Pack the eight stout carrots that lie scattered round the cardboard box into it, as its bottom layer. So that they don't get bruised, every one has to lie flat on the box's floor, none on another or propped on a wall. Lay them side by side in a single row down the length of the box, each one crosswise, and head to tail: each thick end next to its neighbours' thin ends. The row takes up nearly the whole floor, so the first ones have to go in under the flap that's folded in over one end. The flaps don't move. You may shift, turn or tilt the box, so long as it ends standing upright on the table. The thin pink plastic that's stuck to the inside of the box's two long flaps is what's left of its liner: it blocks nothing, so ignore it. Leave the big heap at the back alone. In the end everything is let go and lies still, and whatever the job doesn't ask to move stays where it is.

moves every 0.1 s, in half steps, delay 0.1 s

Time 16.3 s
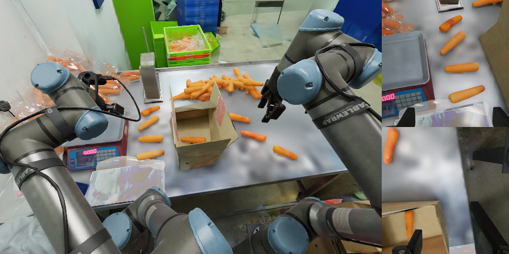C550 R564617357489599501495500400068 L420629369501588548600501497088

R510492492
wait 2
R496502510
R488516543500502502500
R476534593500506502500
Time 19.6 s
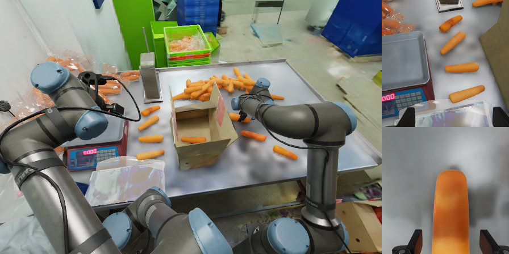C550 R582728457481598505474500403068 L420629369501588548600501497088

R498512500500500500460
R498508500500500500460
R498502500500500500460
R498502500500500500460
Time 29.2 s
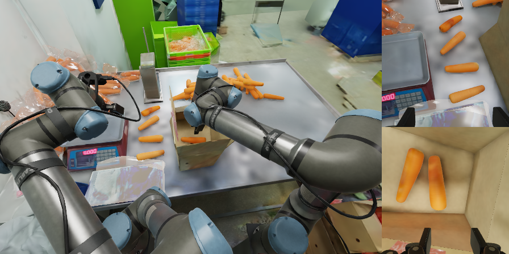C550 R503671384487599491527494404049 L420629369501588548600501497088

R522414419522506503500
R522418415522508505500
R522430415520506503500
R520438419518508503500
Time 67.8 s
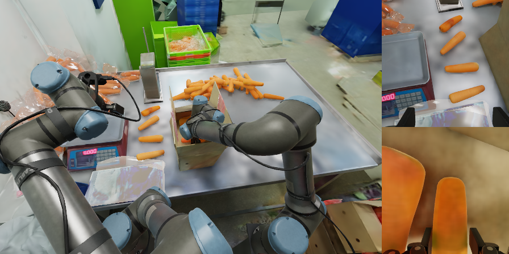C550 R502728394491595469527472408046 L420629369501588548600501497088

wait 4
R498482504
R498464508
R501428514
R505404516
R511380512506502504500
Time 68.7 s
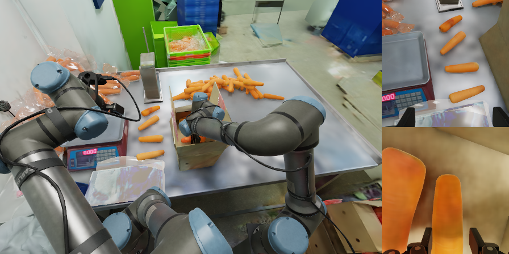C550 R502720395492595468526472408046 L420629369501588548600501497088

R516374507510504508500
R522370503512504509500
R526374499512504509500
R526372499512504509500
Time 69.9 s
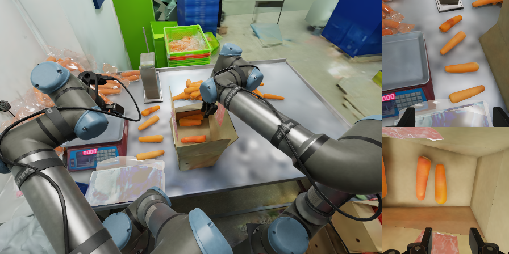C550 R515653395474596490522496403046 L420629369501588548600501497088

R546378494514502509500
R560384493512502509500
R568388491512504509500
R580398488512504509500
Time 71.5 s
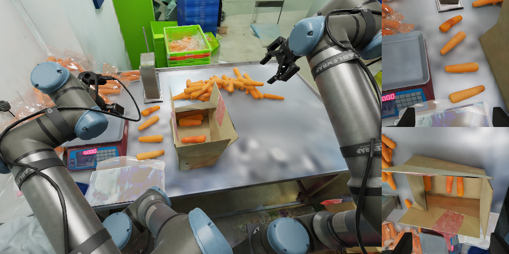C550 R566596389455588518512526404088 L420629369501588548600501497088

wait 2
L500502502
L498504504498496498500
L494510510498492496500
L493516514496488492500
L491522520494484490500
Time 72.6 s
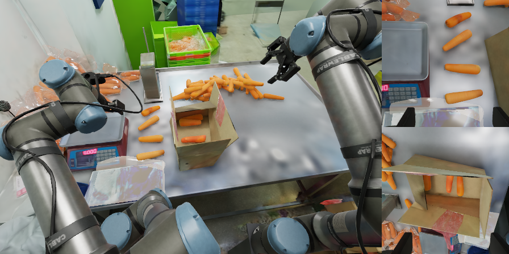C550 R566596389455588518512526404088 L417636375501590543599492514088

L492552542487468487500
L494554546487464487500
L498562550485462489500
L502568552485460489500
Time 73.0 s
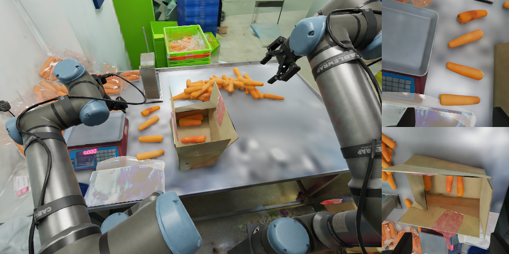C550 R566596389455588518512526404088 L416645383501594535592486535088

L504572554486460491500
L508578552486458493500
L514584551486456493500
L518584551486456497500
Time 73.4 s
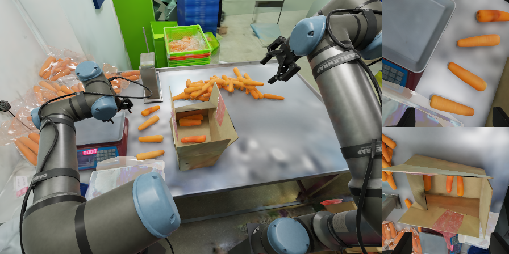C550 R566596389455588518512526404088 L417659393498596526579485560088

L522588549486456497500
L526590549488456501500
L530592545490456500500
L534594541490456502500
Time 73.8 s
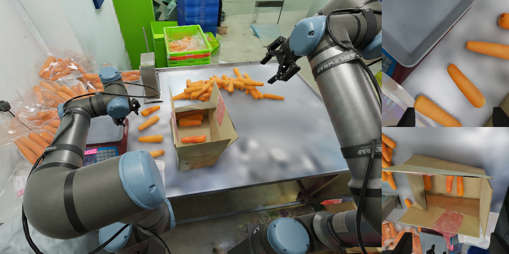C550 R566596389455588518512526404088 L421675402493598517558490581088

L538594534490458504500
L539590532492460506500
L539588530494462508500
L539586526496462508500
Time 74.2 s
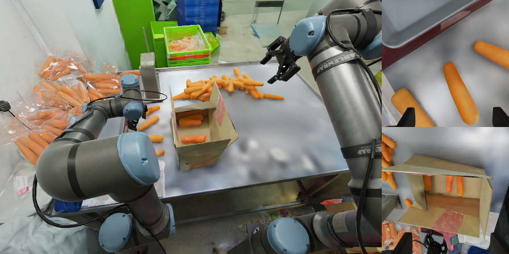C550 R566596389455588518512526404088 L428692409487599509535496594088

L539582520496464508500
L537576516498468508500
L535570512498472508500
L533562511500474508500
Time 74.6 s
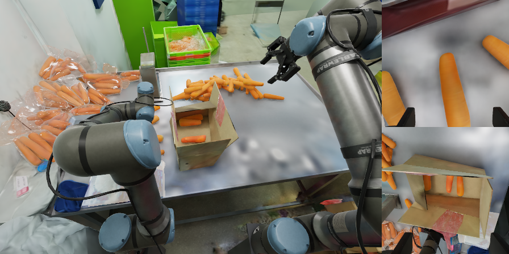C550 R566596389455588518512526404088 L435707412480598503513500599088

L528556505498478508500
L524546505500482508500
L520538503500486506500
L514528503502488504500
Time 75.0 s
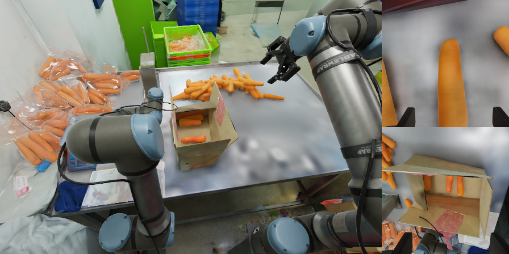C550 R566596389455588518512526404088 L440717413475597500500500600088

L508518502500492502500
L504508500
hold
hold
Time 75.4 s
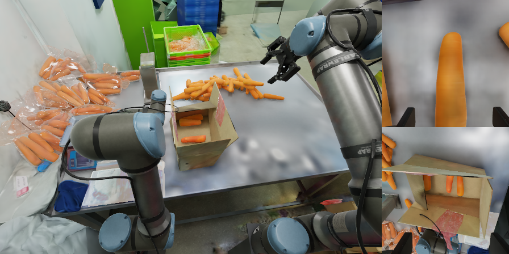C550 R566596389455588518512526404088 L442720414474597499495500600088

hold
hold
L496512498500502500481
L494524498500502500481
L490532498500502500481
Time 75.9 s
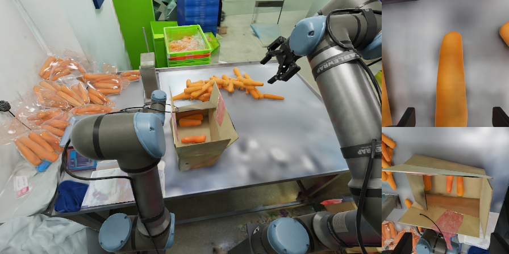C550 R566596389455588518512526404088 L441721414474597499496500600080

L490532498500500500495
L488532497
L490532496
L490524498
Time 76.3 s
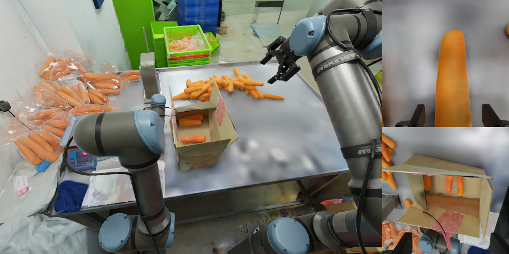C550 R566596389455588518512526404088 L440727413474597499496500600068

L494518498
L494514500
L496510500500500500460
L496504500500500500460
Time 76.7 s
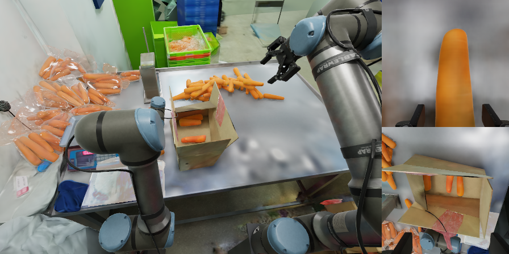C550 R566596389455588518512526404088 L439730413474597499496500600068

L498500500500500500460
L498500500500500500460
L498500500500500500460
L498500500500500500460
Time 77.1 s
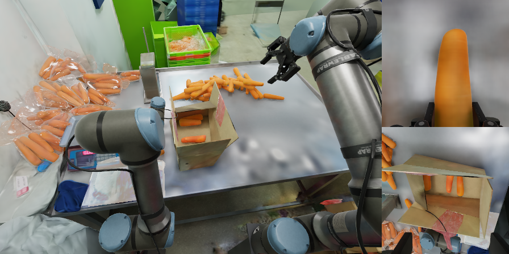C550 R566596389455588518512526404088 L439730413474597499496500600044

L498500500500500500460
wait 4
L498482500
L498462500
L502426500
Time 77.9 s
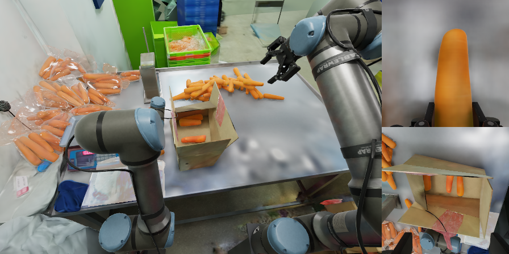C550 R566596389455588518512526404088 L439729413474597499496500600044

L504404500
L510382500
L514374497
L518370497500498500490
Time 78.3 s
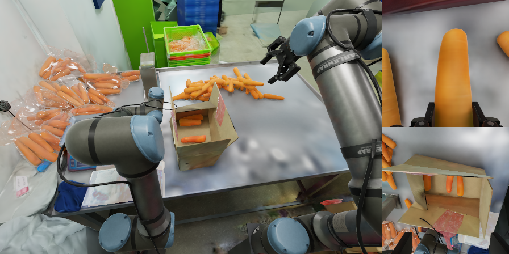C550 R566596389455588518512526404088 L440712412474597499496500600044

L520372495
L520372495498496502490
L520372493
L520372495
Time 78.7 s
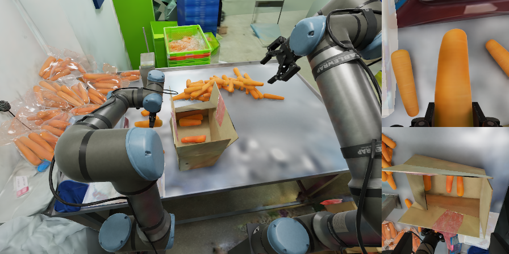C550 R566596389455588518512526404088 L443688411474596497494501600044

L524372493500498500490
L532374491
L538376488498496500490
L551384484
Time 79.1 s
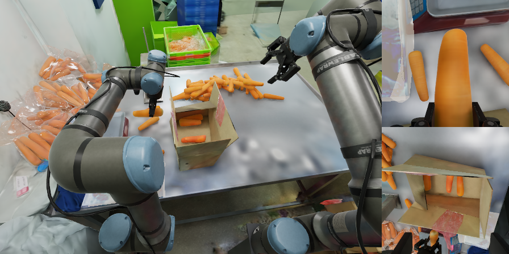C550 R566596389455588518512526404088 L448665409473596496493502600044

L559388481
L573400475500498500490
L579402474500496500490
L591414470
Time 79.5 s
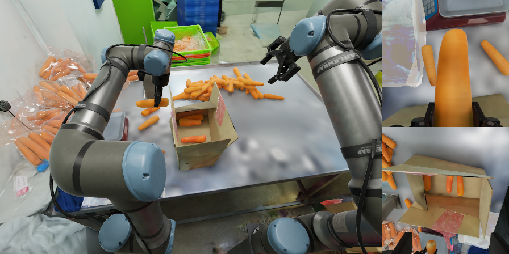C550 R566596389455588518512526404088 L459645406473596495491503600044

L595422470498496500490
L599426468
L599426468
L591432470498498500490
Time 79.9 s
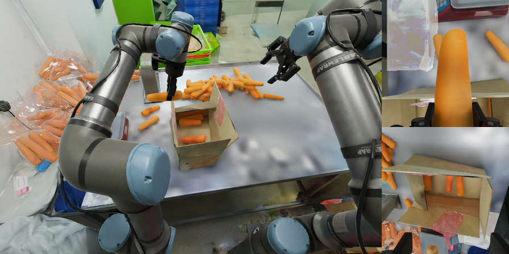C550 R566596389455588518512526404088 L477631400473596493489504599044

L585438472
L563454479
L547466484
L522486493
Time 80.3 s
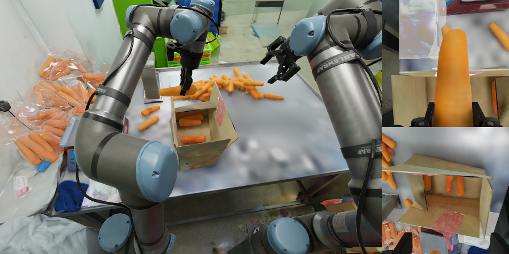C550 R566596389455588518512526404088 L491620395473596492488505599044

L510494498
hold
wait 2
L504512506
L517552515496502500490
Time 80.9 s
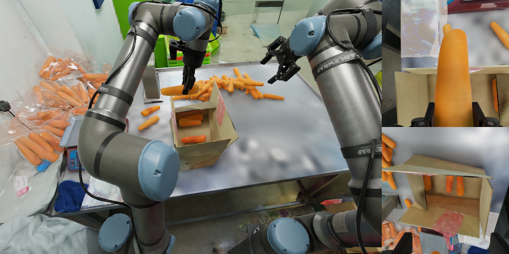C550 R566596389455588518512526404088 L493619394473596492488505599044

L535608528492504500490
L551666532488508503490
L559710525486510503490
L560744505482514503490
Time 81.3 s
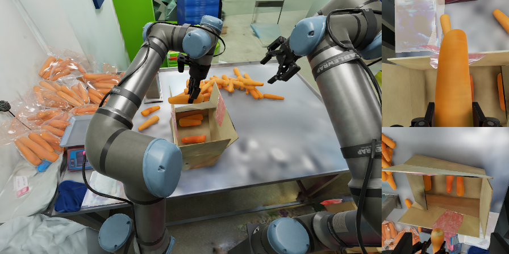C550 R566596389455588518512526404088 L500641399472595488491510599044

L555762482482514503490
L546766454482514503490
L533754432482512503490
L520728417482512503490
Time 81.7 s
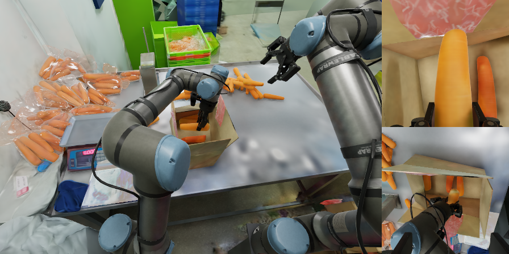C550 R566596389455588518512526404088 L509688395469593480499521598044

L508690414486510503490
L501642424490508502490
L498588448494504500490
L499538476
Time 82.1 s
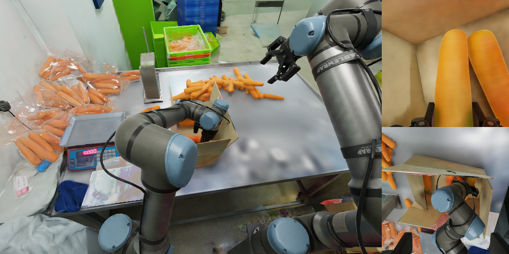C550 R566596389455588518512526404088 L511721380466590474505529596044

L500510494
hold
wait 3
L500512500
L500524500
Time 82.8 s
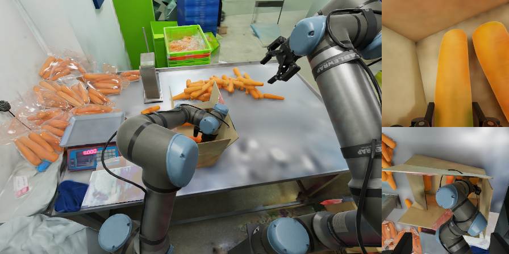C550 R566596389455588518512526404088 L511724378466590474505530595044

L500528500
L500516500500500500514
L498504500500500500506
L498500498500500500506
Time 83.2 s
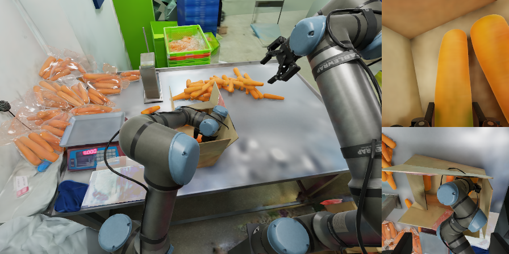C550 R566596389455588518512526404088 L511728379466590474505529595046

hold
hold
hold
hold
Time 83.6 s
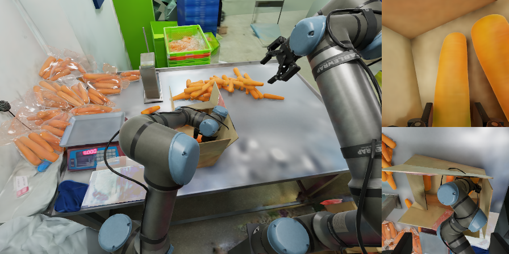C550 R566596389455588518512526404088 L511728378466590474505530595050

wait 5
L500482506
L500466510
L501434518
L501414520
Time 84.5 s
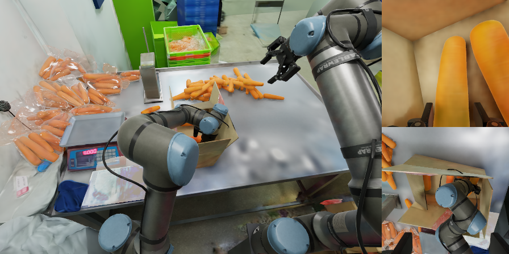C550 R566596389455588518512526404088 L510724379466590474505530595050

L501392520
L501386518
L501382516
L501382516502500500500
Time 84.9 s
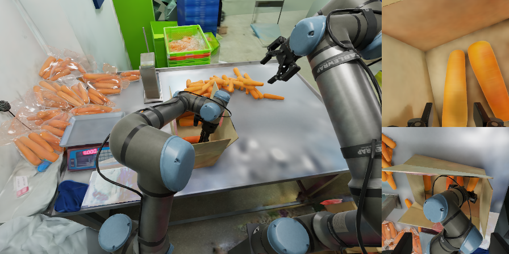C550 R566596389455588518512526404088 L511705383466590474505530595050

L500380510512494497500
L500380506522490493500
L500382490528486491500
L501384478530484491500
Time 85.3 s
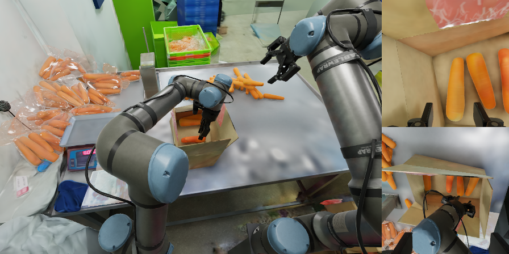C550 R566596389455588518512526404088 L511683384469593481502521598050

L502392456530484491500
L503398444530484491500
L501410428530486491500
L500416420530484491500
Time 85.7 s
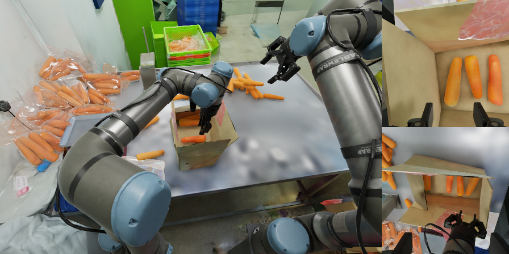C550 R566596389455588518512526404088 L511663377476597496492502600050

L500430418528486491500
L500438422526486493500
L501458440518490495500
L502468454514494497500
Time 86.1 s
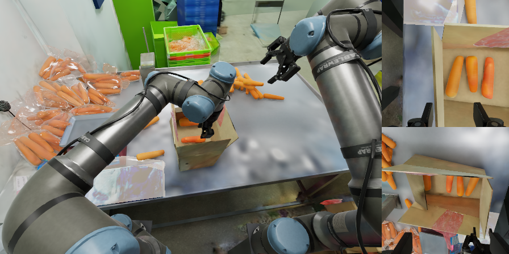C550 R566596389455588518512526404088 L511650362481598511483486597050

L501486480506498498500
L502494490
hold
hold
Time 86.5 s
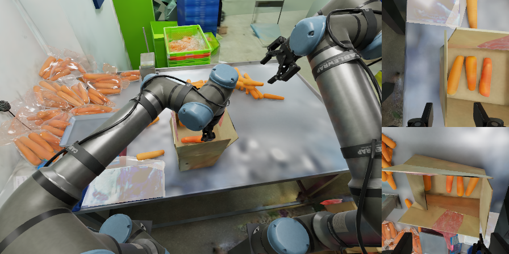C550 R566596389455588518512526404088 L511647358482597515481482596050

hold
L500512500
L500524502
L500534502
L500534504
L500534502
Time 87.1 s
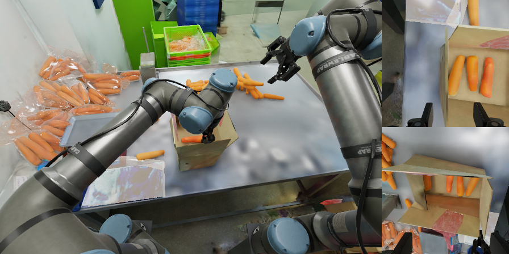C550 R566596389455588518512526404088 L511651358482597515481482596050

L500532504
L498532502
L498534504
L500524502
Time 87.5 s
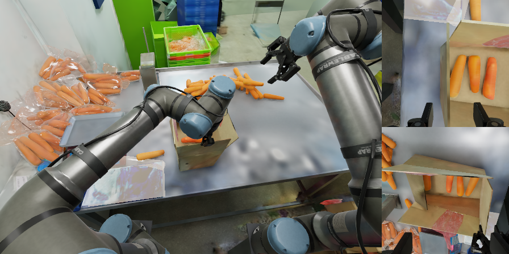C550 R566596389455588518512526404088 L511657359482597515481482596050

L500522502
L500526502
L500534502
L500534504
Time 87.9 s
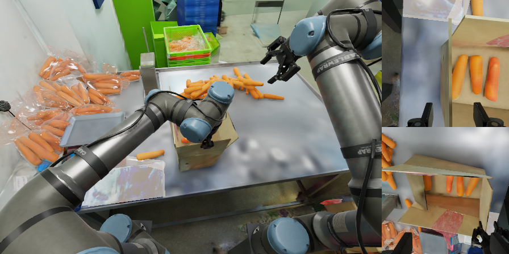C550 R566596389455588518512526404088 L511662359482597515481482596050

L498532504
L498534504
L500534504
L500534504
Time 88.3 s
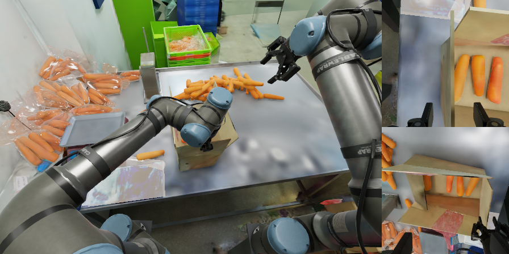C550 R566596389455588518512526404088 L511668360482597515481482596050

L500522502
L498510500500500500460
L500502500500500500460
L500502500500500500460
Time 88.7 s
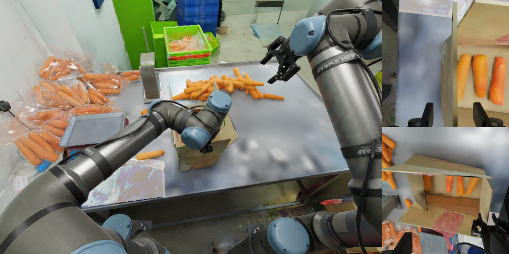C550 R566596389455588518512526404088 L511671360482597515481482596042

L500500500500500500466
L500500500500500500480
L500500500500500500492
L500500500500500500495
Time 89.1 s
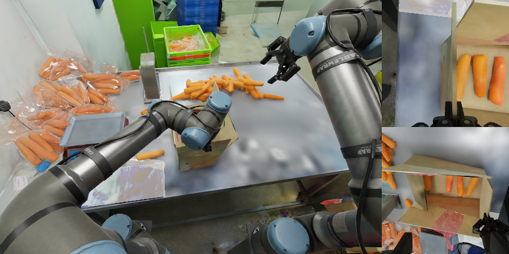C550 R566596389455588518512526404088 L511671360483597515481482596006

L500500500500500500495
L500500500500500500495
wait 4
L498486508496500500495
L497472516492500498495
L494444534484500497495
L492426544480500495495
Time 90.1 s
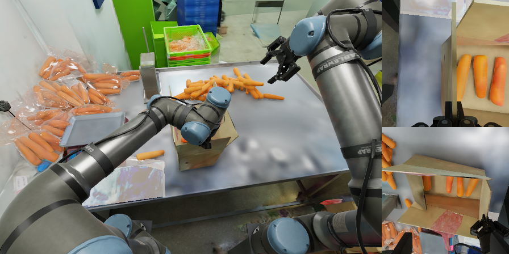C550 R566596389455588518512526404088 L510668362483598511481486597006

L489410561476500495495
L487406567474500495495
L485408577472500493495
L484410581470500493495
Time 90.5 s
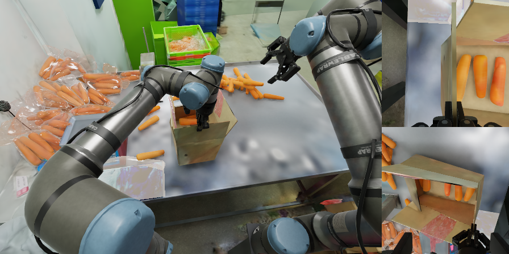C550 R566596389455588518512526404088 L508652372486599495480502598006

L484422579474500493495
L485430575476500495495
L489450557482500497495
L492464544486500497495
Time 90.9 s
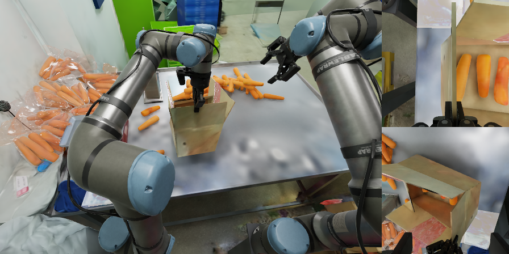C550 R566596389455588518512526404088 L505638386490597479481519596006

L493478526492500498495
L495482522494500498495
L497488516
L497490514496500498495
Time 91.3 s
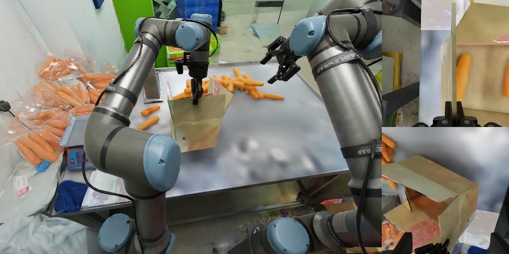C550 R566596389455588518512526404088 L504634392491596473481525595006

L498492510
L498494508
L500496504
hold
